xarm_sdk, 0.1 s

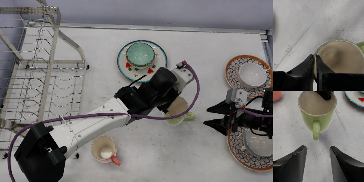R 263 -209 176, 31 89 -34, 94 -33 0, 42. L 329 -89 161, 49 -58 -65, -75 -66 3, 6. Camera -9 25 908, 43 0 -90, 3 -100 1
right.set_servo_cartesian([263.2, -208.9, 176.0, -179.3, -69.8, 70.1])
right.set_gripper_position(395)
left.set_servo_cartesian([328.6, -88.5, 160.7, 177.5, -49.4, -46.8])
left.set_gripper_position(56)

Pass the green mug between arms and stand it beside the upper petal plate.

right.set_gripper_position(405)
left.set_servo_cartesian([328.7, -90.8, 166.5, 177.2, -50.6, -46.7])
left.set_gripper_position(0)
